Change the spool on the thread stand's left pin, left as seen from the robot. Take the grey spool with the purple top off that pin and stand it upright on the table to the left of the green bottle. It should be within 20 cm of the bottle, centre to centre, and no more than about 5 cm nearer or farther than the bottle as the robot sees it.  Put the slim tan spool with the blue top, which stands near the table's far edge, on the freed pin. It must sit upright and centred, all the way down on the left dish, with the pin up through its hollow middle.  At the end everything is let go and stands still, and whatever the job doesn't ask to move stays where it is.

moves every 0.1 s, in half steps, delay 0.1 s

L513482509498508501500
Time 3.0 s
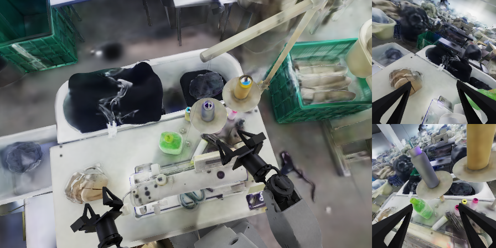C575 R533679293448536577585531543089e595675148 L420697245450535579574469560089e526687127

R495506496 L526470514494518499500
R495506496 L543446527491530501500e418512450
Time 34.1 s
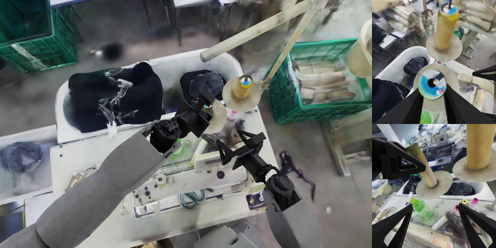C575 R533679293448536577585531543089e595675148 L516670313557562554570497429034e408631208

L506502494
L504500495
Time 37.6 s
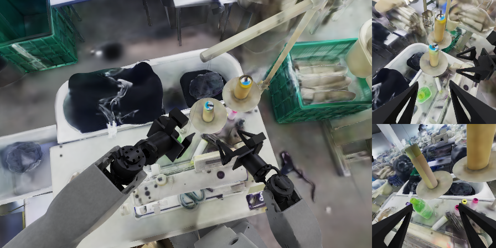C575 R533679293448536577585531543089e595675148 L498655294558562553570496429060e393620186

hold
hold
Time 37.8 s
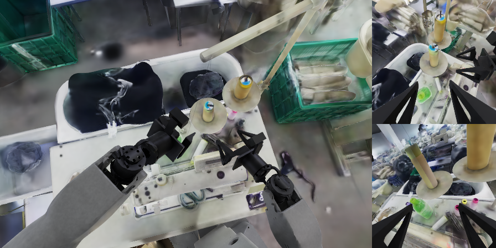C575 R533679293448536577585531543089e595675148 L498654294558562553570496429060e393620186

hold
hold
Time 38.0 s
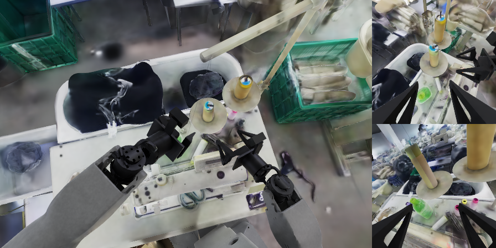C575 R533679293448536577585531543089e595675148 L498654294558562553570496429060e393620186

hold
hold
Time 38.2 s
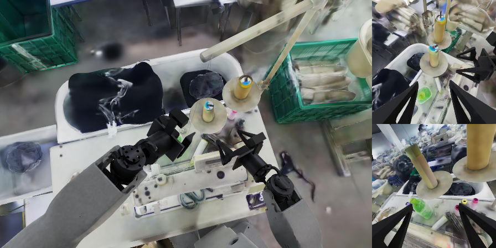C575 R533679293448536577585531543089e595675148 L498654294558562553570496429060e393620186

hold
hold
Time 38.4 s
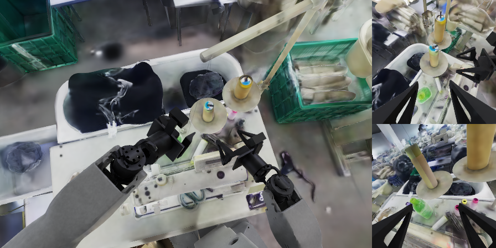C575 R533679293448536577585531543089e595675148 L498654294558562553570496429060e393620186

hold
hold
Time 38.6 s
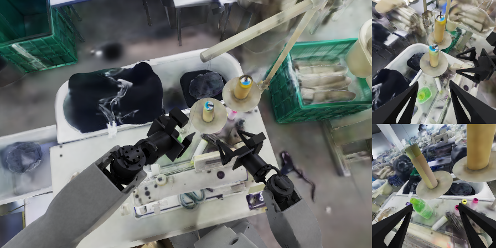C575 R533679293448536577585531543089e595675148 L498654294558562553570496429060e393620186

hold
hold
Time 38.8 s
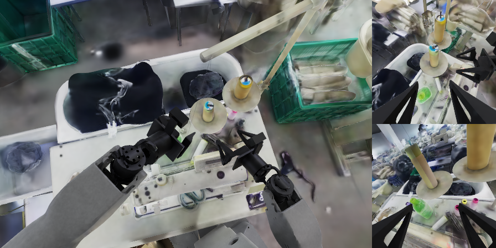C575 R533679293448536577585531543089e595675148 L498654294558562553570496429060e393620186

hold
hold
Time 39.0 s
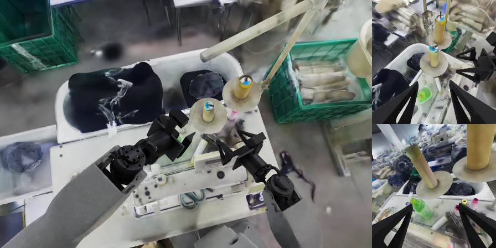C575 R533679293448536577585531543089e595675148 L498654294558562553570496429060e393620186

done
